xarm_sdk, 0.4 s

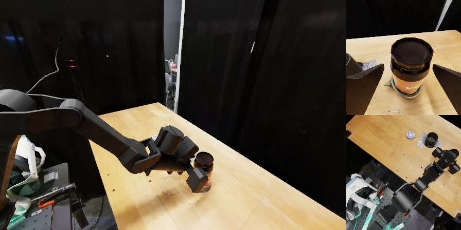R 537 -68 99, 88 -11 -47, -12 -99 0, 86. Camera 248 -321 485, 49 74 -46, 85 -53 4
arm.set_servo_cartesian([537.4, -68.0, 99.5, 179.9, -62.0, -6.9])
arm.set_gripper_position(850)

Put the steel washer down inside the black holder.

arm.set_servo_cartesian([522.3, -65.8, 119.1, 179.6, -62.7, -6.5])
